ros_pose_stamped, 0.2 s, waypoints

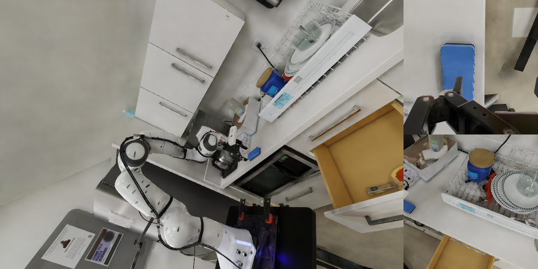R 480 59 80, 2 3 -100, -97 -23 -3, 86. Camera -13 -764 542, 50 85 -15, 31 -34 -89
pose: {position: {x: 0.4800, y: 0.0589, z: 0.0797}, orientation: {x: -0.785, y: 0.619, z: 0.003, w: 0.020}}
gripper: {position: 0.0864}

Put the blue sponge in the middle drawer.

pose: {position: {x: 0.5160, y: 0.0896, z: 0.0697}, orientation: {x: -0.783, y: 0.622, z: 0.003, w: 0.002}}
gripper: {position: 0.0863}
